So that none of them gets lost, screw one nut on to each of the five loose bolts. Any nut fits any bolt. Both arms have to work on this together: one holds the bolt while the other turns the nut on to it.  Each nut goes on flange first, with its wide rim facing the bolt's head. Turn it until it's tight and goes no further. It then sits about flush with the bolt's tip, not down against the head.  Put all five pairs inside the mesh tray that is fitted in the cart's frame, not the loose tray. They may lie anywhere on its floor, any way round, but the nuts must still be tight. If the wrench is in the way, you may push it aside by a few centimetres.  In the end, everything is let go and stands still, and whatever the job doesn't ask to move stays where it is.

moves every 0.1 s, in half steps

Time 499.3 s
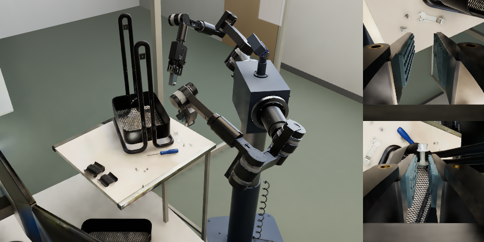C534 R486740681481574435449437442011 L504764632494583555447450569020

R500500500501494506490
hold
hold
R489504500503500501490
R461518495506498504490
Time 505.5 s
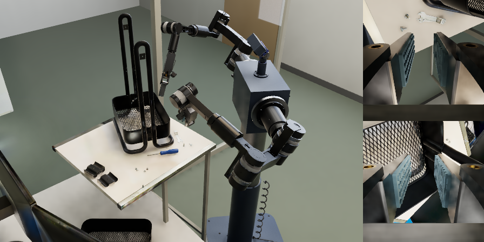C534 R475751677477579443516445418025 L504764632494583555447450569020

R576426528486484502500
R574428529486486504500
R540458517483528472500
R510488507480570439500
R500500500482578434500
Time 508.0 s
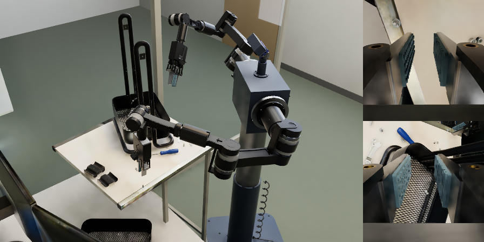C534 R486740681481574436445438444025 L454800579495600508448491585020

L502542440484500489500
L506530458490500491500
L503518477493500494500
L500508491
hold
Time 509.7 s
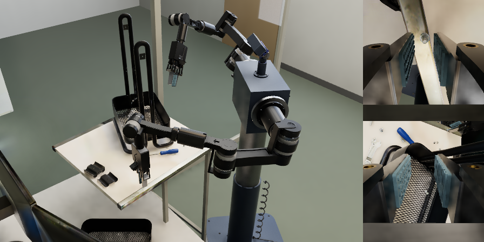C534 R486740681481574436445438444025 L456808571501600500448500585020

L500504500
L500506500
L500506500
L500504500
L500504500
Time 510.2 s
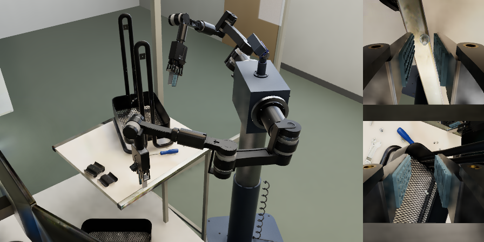C534 R486740681481574436445438444025 L456809571501600500448500585020

L500504500500500500480
L500502500500498500480
L500500500500498500489
hold
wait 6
L500464500
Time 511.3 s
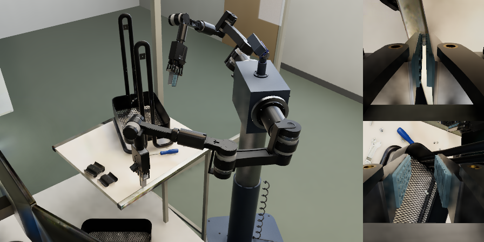C534 R486740681481574436445438444025 L456808571501600500447500585003

L500430500
L500454500
L501488502
hold
hold
L498496505501502502497
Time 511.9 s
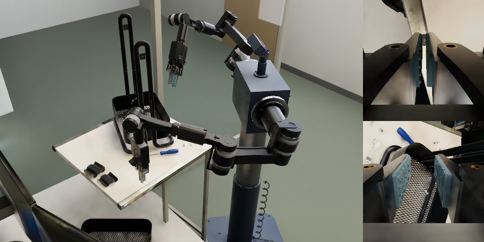C534 R486740681481574436445438444025 L456801571500600500447500585003

L497490519504504505497
L496480537508506508497
L496470556511510510497
L502462574515512513497
L512454587517514514497
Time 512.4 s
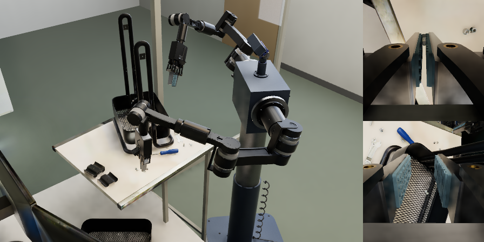C534 R486740681481574436445438444025 L456794586492599510455487589003

L525448596519516513497
L541446602521518513497
L559444605522518510497
L574446603521518508497
L587452597520518506497
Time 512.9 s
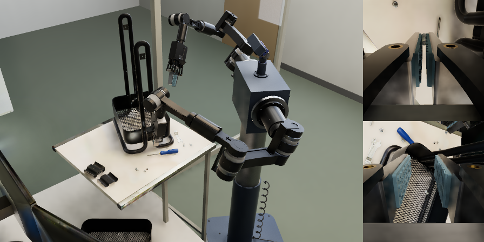C534 R486740681481574436445438444025 L471780614486594531472466590003

L599458592519516505497
L602462582519514503497
L600468568516514502497
L594476555514512498497
L578482542510510498497
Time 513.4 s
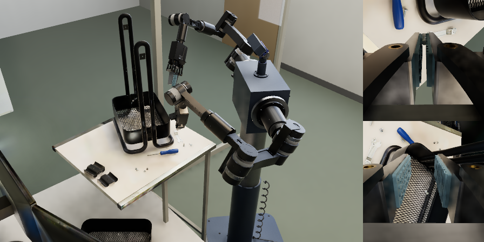C534 R486740681481574436445438444025 L497771633490588547484452586003

L560488528508508499497
L535494515
L511498506
hold
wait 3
R501508488498502495500
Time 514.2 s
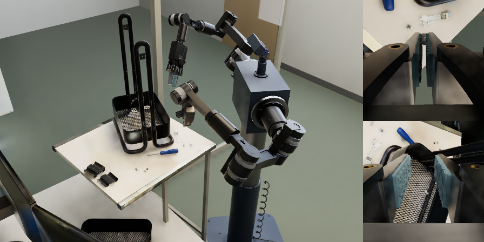C534 R486740681481574436445438444025 L504770636492587549485450585003

R507532462491506480500
R515562430484510463500
R526586405477514449500
R538598392474518437500
R547598388476522430500
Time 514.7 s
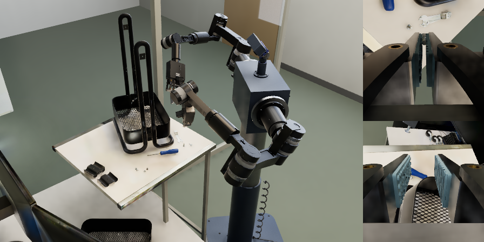C534 R492759659502564423415460465025 L504770636492587549485450585003

R549590398478524431500
R548578416483522437500
R539560435486518449500
R525536463493510468500
R511514486499504487500
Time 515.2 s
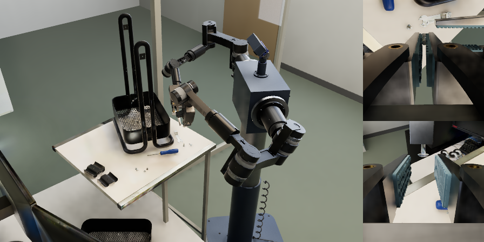C534 R502774642515550415402498482025 L504770636492587549485450585003

R503502497
hold
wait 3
R498504496
R499504494
R501504493
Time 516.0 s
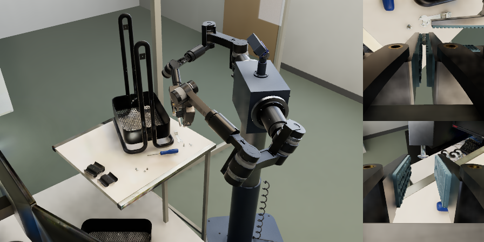C534 R502774641515550415402499482025 L504770636492587549485450585004

R499504494
R499504494
R499504494
R500504496
R500502496
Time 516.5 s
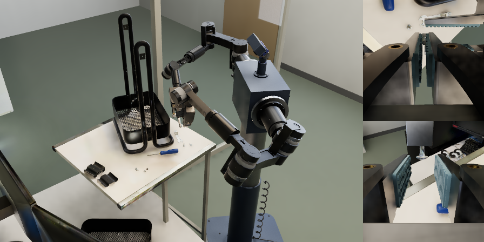C534 R502775639515550415402499482025 L504770636492587549485450585004

R500502496
R498502496
R498504496
R500504496
R500502496
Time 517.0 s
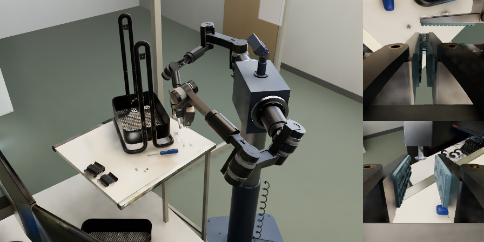C534 R502776638515550415402499482025 L504770636492587549485450585004

R500502496
R500502496
R501502497
R499504498
R499502498500500500475
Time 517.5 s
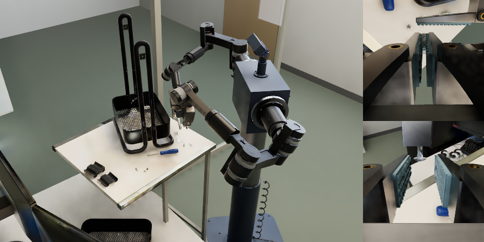C534 R502777637515550415402499482020 L504770636492587549485450585004

R499500498500500500475
R500500500500500500485
R500500500498500501490
R500500500498500501490
R500500500500500500490
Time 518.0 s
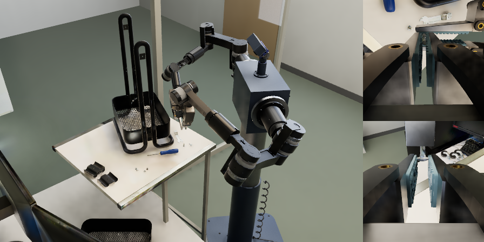C534 R502777637515550415402499482011 L504770635492587549485450585004

hold
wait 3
L500498500500500500518
L500498500500500500518
L500500500500500500516
L499502498500500500505
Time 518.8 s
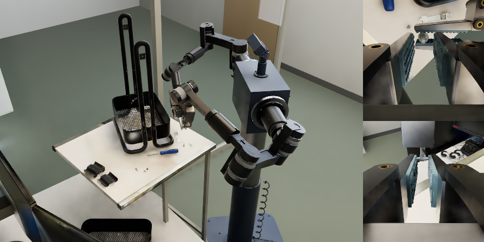C534 R502777637515550415402499482011 L504770636492587549485450585020

hold
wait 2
L502474486
L505448472
L502466479
L500492496
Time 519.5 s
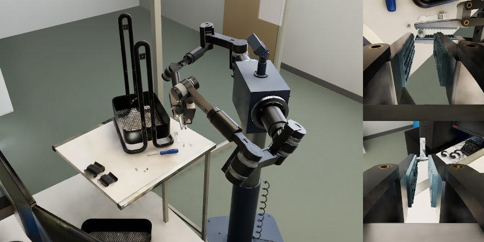C534 R502777637515550415402499482011 L504763632492586550485449585020

hold
hold
R487470534508510499490
R474442570514520498490
R479460546508512503490
R493488514
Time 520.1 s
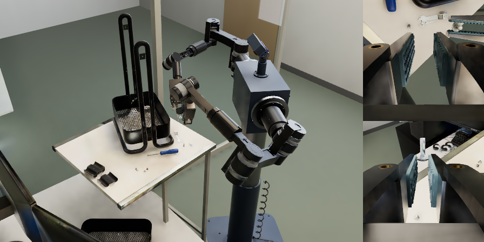C534 R498769646507555417400500491011 L504763632492586550485449585020

hold
hold
hold
L495500498
L478506494497494499500
L454512490495488498500
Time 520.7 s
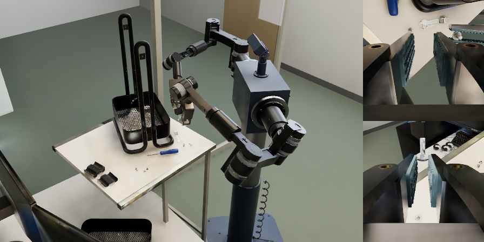C534 R499769646508555417400500491011 L501764631491587549483451585020

L437520486494484496500
L425530483490480493500
L413538477488478492500
L410546474487474490500
L409556468485470491500
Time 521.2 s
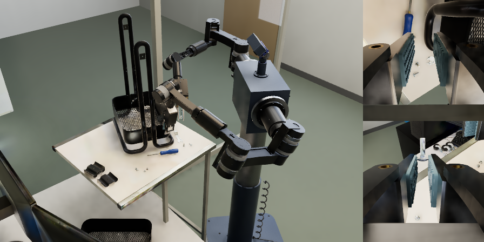C534 R499769646508555417400500491011 L478774625487592537461461583020

L415566465484470489500
L425572463484470488500
L434574459481468487500
L448576457481468487500
L462574458482470488500
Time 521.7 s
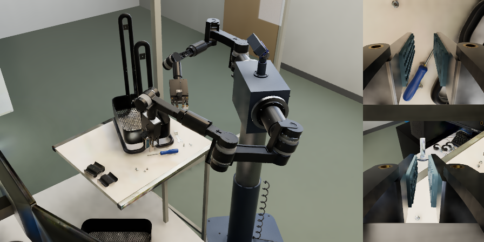C534 R499769646508555417400500491011 L460793614490598518434480572020

L476572460482472488500
L488564464484474488500
L497558469486478489500
L504546474488482492500
L505534481490488493500
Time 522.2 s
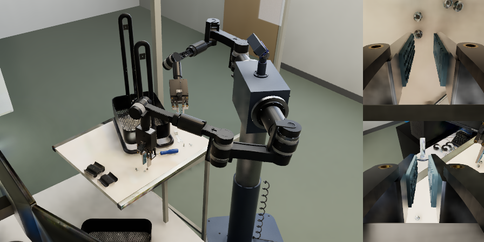C534 R499769646508555417400500491011 L457807605496600504419495559020

L503518488494494496500
L503508497
hold
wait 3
L500502500
L499504498
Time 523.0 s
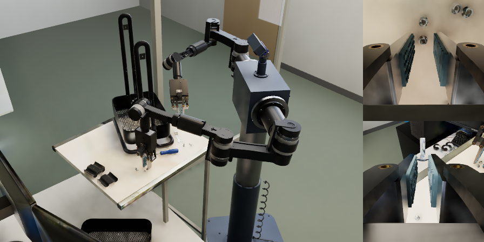C534 R499769646508555417400500491011 L458810604498600501417498556020

L499504498
L499504498
L498504496
hold
L500504500
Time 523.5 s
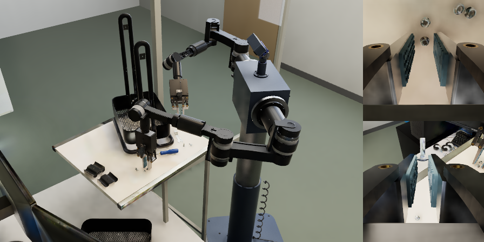C534 R499769646508555417400500491011 L458810603499600501417499556020

L500504500
L500504500
L500504500
L500506500
L500506500
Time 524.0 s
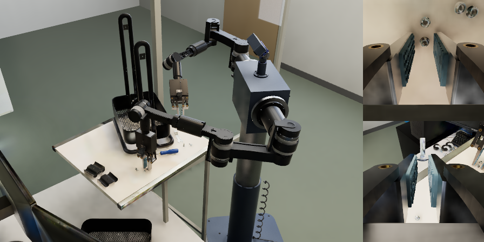C534 R499769646508555417400500491011 L458812603499600501418499557020

L500506500
L499504498
L499502498
L500504500
L500504500
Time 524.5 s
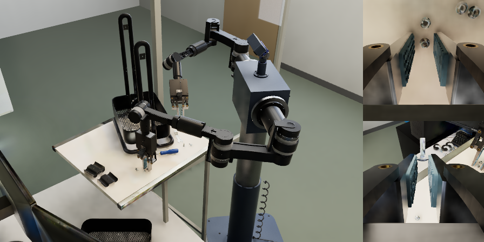C534 R499769646508555417400500491011 L458813603499600501418499557020

L500504500
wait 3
L500498500
L500496500
hold
L500500500500500500480
L500500500500500500480
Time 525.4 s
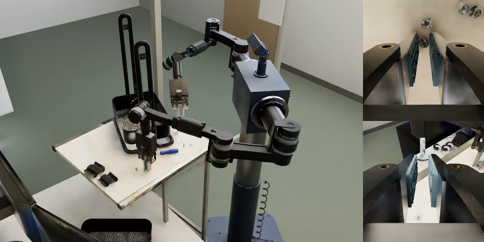C534 R499769646508555417400500491011 L458813603499600501418499557011

L500500500500500500489
L500500500500500500491
L500500500500500500491
L500500500500500500491
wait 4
L500464500
L500430500
L498452501500452500491
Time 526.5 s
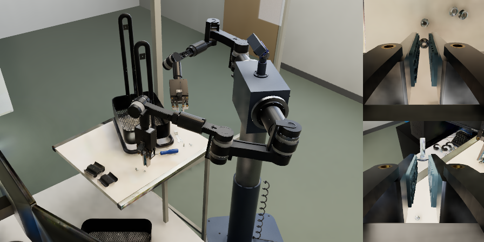C534 R499769646508555417400500491011 L457805603498600501413498549009

L501488502502406499491
L501500502502396499491
L500500500500396500491
L500500500500396500491
L500500500503396501491
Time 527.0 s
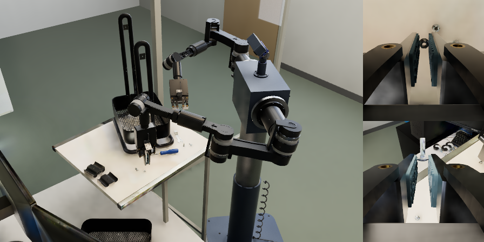C534 R499769646508555417400500491011 L457804603498600500408499461009

L500500500503396501491
L500500500502396499491
L500500500500396500491
L500500500500396500491
L500500500502398499491
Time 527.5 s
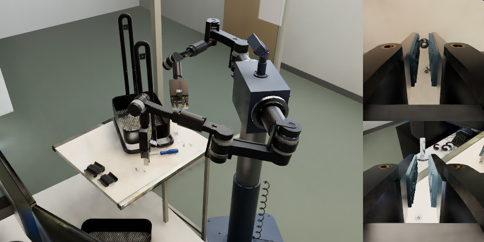C534 R499769646508555417400500491011 L457804603499600500497500400009

L500500500502396499491
L500500500502396499491
L501500502501396502491
L500500500500396500491
L499500498502398499491
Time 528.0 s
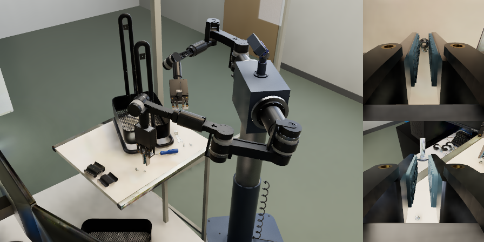C534 R499769646508555417400500491011 L457804603499600500585501447009

L500500500503396501491
L501500502503396501491
L501500497500444500491
L500500500500492500491
hold
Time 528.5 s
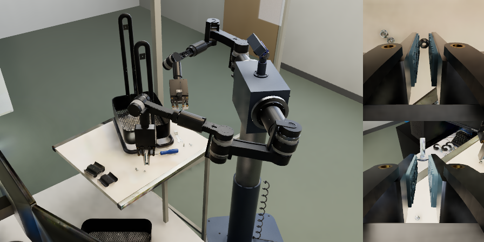C534 R499769646508555417400500491011 L458804602499600500600501500009

hold
L501498502
L499492507503500501491
L495482513506498504491
L494474520510498507491
L496466526512498508491
L501460528514496507491
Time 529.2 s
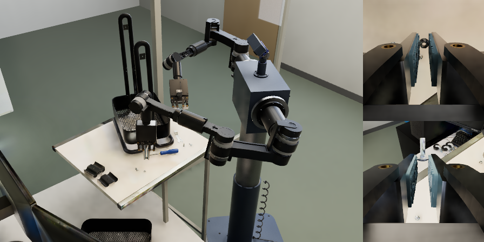C534 R499769646508555417400500491011 L457798608495600508600505502009

L509454531517494508491
L520448535518496507491
L531444535520496506491
L545444537522494506491
L558448538521496504491
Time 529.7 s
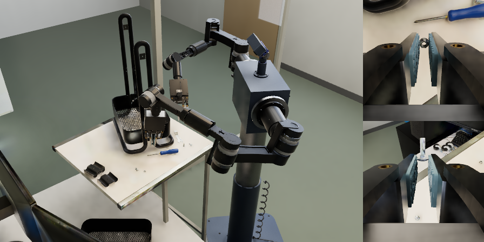C534 R499769646508555417400500491011 L466784618488596526599510509009

L565450535520496500491
L574452533521496497491
L581456530521496497491
L586462526518496496491
L587470525515498495491
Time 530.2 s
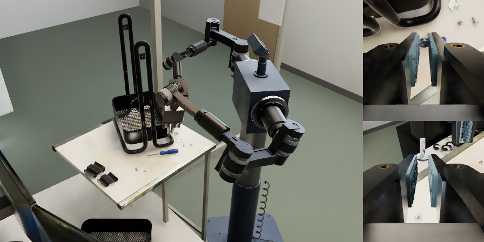C534 R499769646508555417400500491011 L488773627490590542599505514009

L582474523514498496491
L573480518511496495491
L562484512509498496491
L543490509507500497491
L524494505
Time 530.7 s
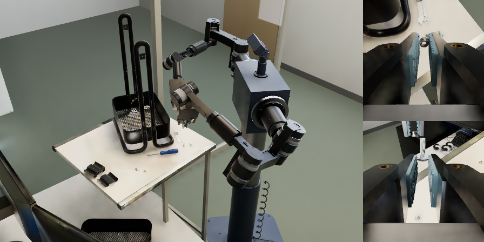C534 R499769646508555417400500491011 L504769631492587549599500516009

L509498500
hold
hold
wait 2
R508514483497496499490
R524538450491488495490
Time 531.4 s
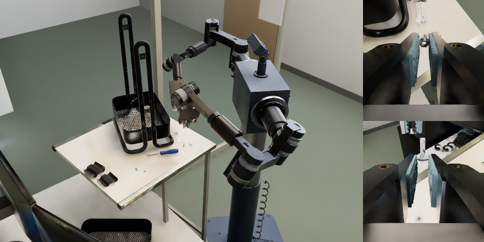C534 R500772643510553416401500488011 L504769631492586550599500516009

R528544444489488494490
R518524472494494496490
R506506493
hold
hold
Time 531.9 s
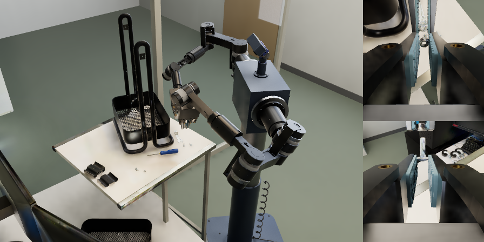C534 R503776638515550415401502484011 L504769631492586550599500516009

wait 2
L499500503
L500498504
L500498504
L498498505
L498498505
L500498504
L500498504
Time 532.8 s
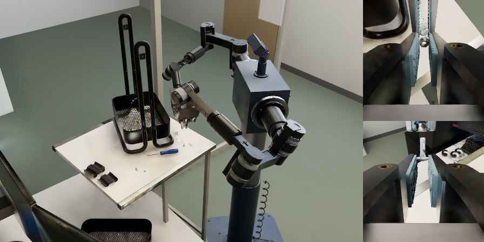C534 R503776638515550415401502484011 L504768632492586550599500516009

L500500504
L498500505
L498498505
L500498504
L500498504
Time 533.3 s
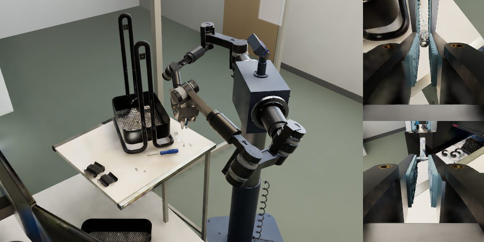C534 R503776638515550415401502484011 L504768633492586550599500516009

L500500504
hold
L499504503
L500504504
L499502503
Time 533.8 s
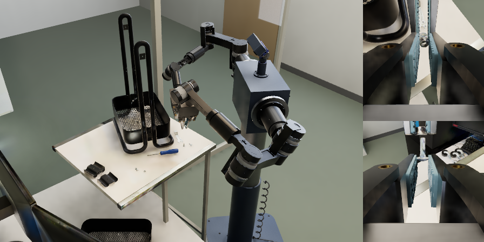C534 R503776638515550415401502484011 L504768634492586550599500516009

L499504503
L499504503
L501504502
L501504502
L499506503
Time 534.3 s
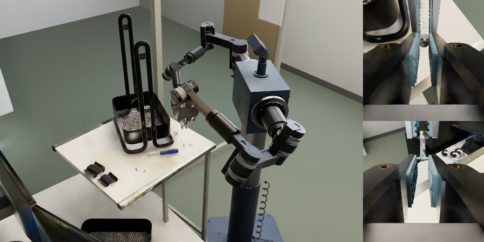C534 R503776638515550415401502484011 L503769635492586550599500516009

L499506503
L499504503
L500504504
L500500500
L500500500
hold
L500500500
L501498497
L501496497
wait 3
L501500502497540523491
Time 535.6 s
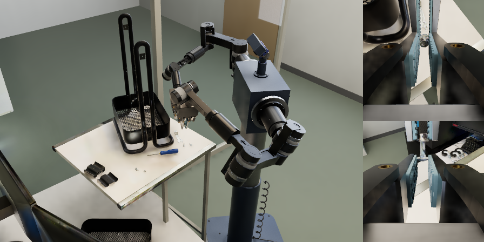C534 R503776638515550415401502484011 L503769635492586550599504509009

L498500501492580547491
L498502501491586550491
L501504502491588550491
L499504503489588551491
L499504503489586551491
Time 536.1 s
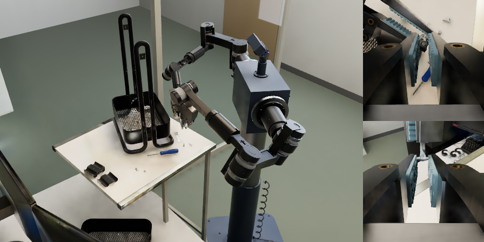C534 R503776638515550415401502484011 L503770635492586550560544433009

L502502504491588550491
L501502502491588550491
L501502502491586550491
L500502500491586550491
L500502500491588550491
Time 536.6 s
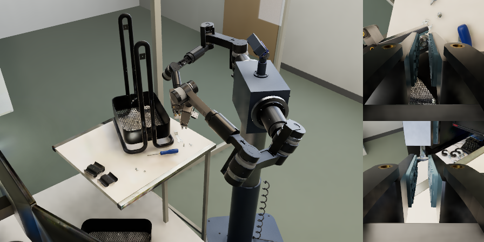C534 R503776638515550415401502484011 L503770636491586550465544417009

L501500502491586550491
L501500502491586550491
L500500500491588550491
L500500500491588550491
L501502502491586550491
